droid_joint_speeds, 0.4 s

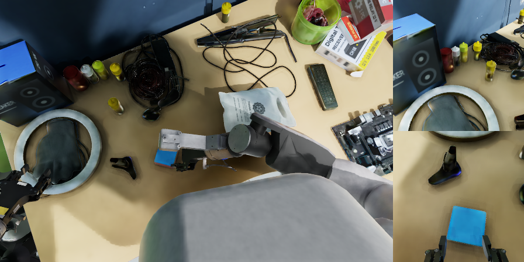R joints 8 29 -48 -122 0 60 35, 269 64 63, 17 61 -77, 96 -28 -1, 49. L joints 46 21 -52 -121 -15 26 -62, 285 402 151, 74 -33 -58, -43 -90 -3, 48. Camera 110 44 832, 27 -6 -96, -22 -98 0

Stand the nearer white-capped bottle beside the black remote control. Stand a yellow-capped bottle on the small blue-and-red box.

[0.02, 1.03, 0.34, -0.27, 0.46, -1.14, 0.90, 0.34, -0.43, 0.31, 0.73, 0.08, 0.12, 0.15, 0.21, 0.34]
